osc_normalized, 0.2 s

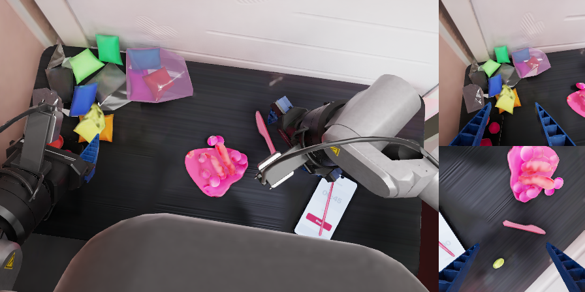R 344 -110 76, 6 24 -97, 66 72 22, 100. L 287 249 149, 75 -12 -65, -15 -99 1, 64. Camera 140 -14 941, 20 3 -98, 16 -99 0

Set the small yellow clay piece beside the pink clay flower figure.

[0.057, -0.125, -0.017, 0.062, 0.131, -0.357, -1.00, 0.000, 0.000, 0.000, 0.000, 0.000, 0.000, -0.29]
